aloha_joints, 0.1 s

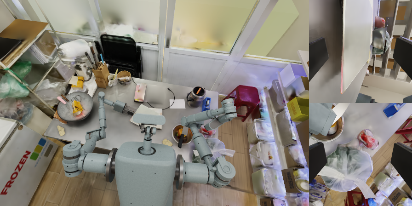R joints -147 -107 -65 -117 99 -149 64, 338 -405 376, 28 -1 -96, 59 -79 18, 88. L joints -2 84 71 45 120 116 9, 528 195 72, -17 -94 -31, -5 -31 95, 88. Camera -134 -43 1371, 51 3 -86, 9 -100 2
[-0.036, 1.474, 1.232, 0.783, 2.098, 2.026, 0.151, 1.00, -2.565, -1.869, -1.132, -2.048, 1.734, -2.597, 1.120, 1.00]

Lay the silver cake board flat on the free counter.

[-0.016, 1.509, 1.241, 0.831, 2.110, 2.013, 0.122, 1.00, -2.565, -1.869, -1.132, -2.048, 1.734, -2.597, 1.120, 1.00]
